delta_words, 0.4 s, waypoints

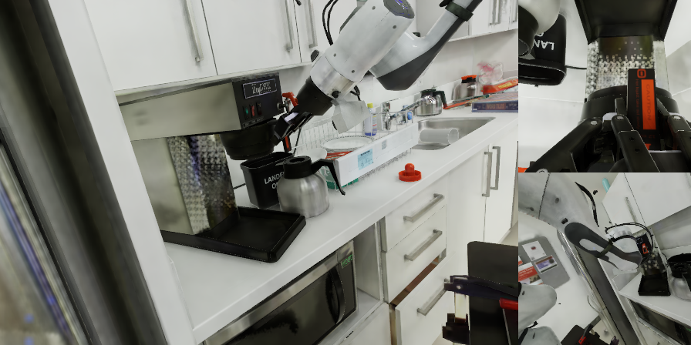R 27 127 664, -62 62 47, -60 0 -80, 25. Camera 418, -5 29 96, 98 18 0

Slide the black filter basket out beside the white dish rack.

R right 48 up 2 near 28 tipaway 0 close 25
